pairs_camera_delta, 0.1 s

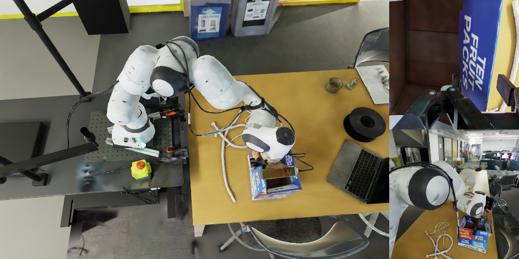R 309 172 1161, -1 45 89, -99 9 -5, 52. Camera 1319, -1 -45 -89

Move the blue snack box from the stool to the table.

position x=-3 y=-1 z=+1 rotation rx=-0.5 ry=+1.0 rz=+0.6 grip=+1
